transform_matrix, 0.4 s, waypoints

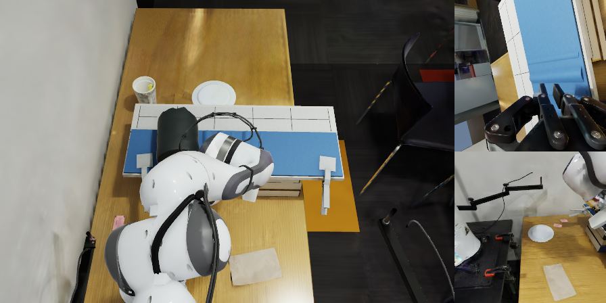R 706 -74 257, 72 -34 -61, -56 24 -80, 19. Camera -24 -15 1369, 56 -1 -83, -1 -100 0
matrix: -0.413 -0.557 0.720 0.706 -0.911 0.238 -0.338 -0.074 0.016 -0.795 -0.606 0.257; gripper: 0.019

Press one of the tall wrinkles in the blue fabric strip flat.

matrix: -0.419 -0.587 0.693 0.755 -0.908 0.267 -0.322 -0.093 0.004 -0.764 -0.645 0.187; gripper: 0.000
